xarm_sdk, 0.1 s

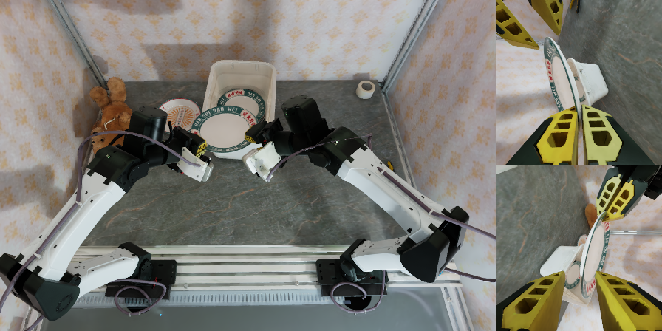R 258 -19 303, 37 72 -59, 43 44 79, 40. L 259 109 296, 52 -61 -60, -51 35 -79, 5. Camera -170 -5 946, 50 0 -87, -1 -100 0
right.set_servo_cartesian([258.4, -19.4, 302.8, 126.8, -8.4, 146.6])
right.set_gripper_position(360)
left.set_servo_cartesian([259.2, 109.1, 296.4, -127.2, -7.2, -133.8])
left.set_gripper_position(41)

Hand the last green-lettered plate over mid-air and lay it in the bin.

right.set_servo_cartesian([267.8, -12.4, 289.4, 126.6, -7.5, 145.2])
right.set_gripper_position(344)
left.set_servo_cartesian([259.2, 109.1, 296.5, -127.1, -7.2, -133.9])
left.set_gripper_position(0)
